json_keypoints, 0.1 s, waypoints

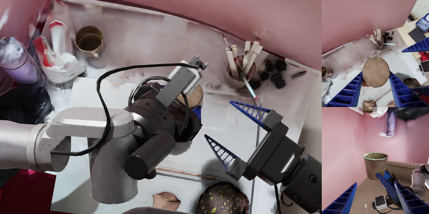R 352 -79 267, 47 88 0, -88 47 0, 79. L 381 -9 281, 57 -35 -74, -53 -85 0, 53. Camera 127 0 1230, 24 4 -97, 15 -99 0
{"right": {"points": [295.6, -184.8, 266.5, 395.5, -102.0, 267.2, 308.2, -55.7, 266.9]}, "left": {"points": [312.7, 33.3, 370.2, 361.7, -40.3, 281.2, 400.6, 21.8, 281.5]}}

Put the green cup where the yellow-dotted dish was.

{"right": {"points": [268.3, -241.6, 264.4, 368.4, -159.0, 264.1, 281.2, -112.5, 264.4]}, "left": {"points": [305.5, 38.7, 351.9, 364.6, -26.4, 262.9, 393.6, 38.2, 263.1]}}
